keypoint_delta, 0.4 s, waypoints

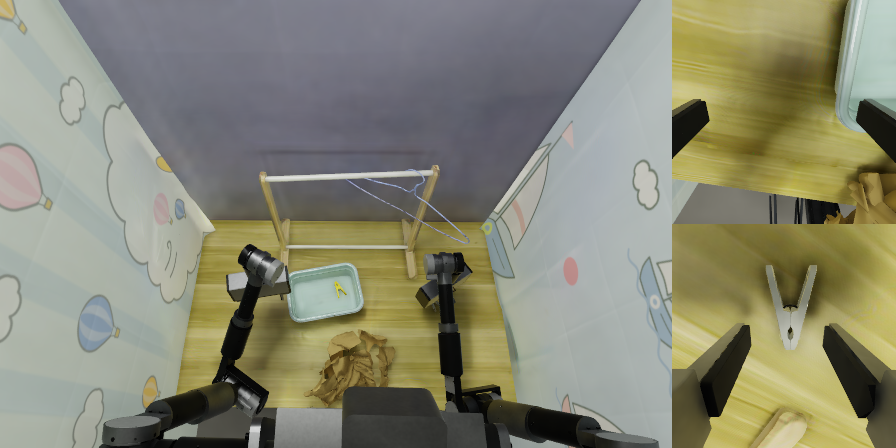R 291 1266 379, 1 100 0, -85 1 -53, 39. L -211 1153 340, -2 100 -5, 99 3 17, 82. Camera 1307, -1 89 45, 100 1 0

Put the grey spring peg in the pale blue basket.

R498525499494501496502500501 L502499499504500501495500501
